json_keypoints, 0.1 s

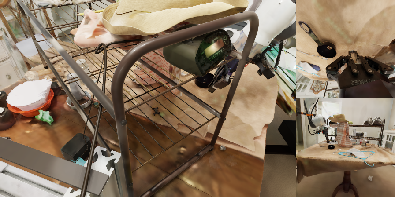R 456 312 73, 36 -8 -93, 22 98 0, 17. Camera 661 892 496, 4 -76 -64, -100 -6 0
{"arm": {"points": [412.7, 321.9, 184.8, 451.4, 294.3, 73.0, 459.6, 330.6, 73.1]}}

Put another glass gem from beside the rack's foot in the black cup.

{"arm": {"points": [406.9, 263.5, 199.9, 438.9, 246.4, 85.1, 443.4, 265.8, 85.2]}}
